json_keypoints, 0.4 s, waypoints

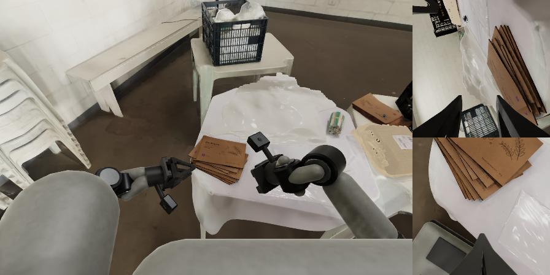R 401 -82 124, 48 29 -83, 51 -86 0, 0. L 430 114 109, 39 -87 -30, 9 36 -93, 35. Base. Camera 65 58 631, 70 1 -72, 0 -100 -1
{"right": {"points": [343.9, -116.4, 223.6, 396.2, -73.3, 124.1, 406.5, -90.5, 124.1]}, "left": {"points": [383.5, 219.2, 144.8, 432.6, 124.2, 83.8, 427.5, 104.7, 134.6]}, "base": [0.0, 0.0, 0.000]}

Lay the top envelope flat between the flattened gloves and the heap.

{"right": {"points": [343.8, -116.4, 223.6, 396.2, -73.3, 124.2, 406.5, -90.5, 124.2]}, "left": {"points": [383.5, 219.1, 144.9, 432.6, 124.2, 84.0, 427.5, 104.6, 134.8]}, "base": [20.6, 2.5, 0.003]}
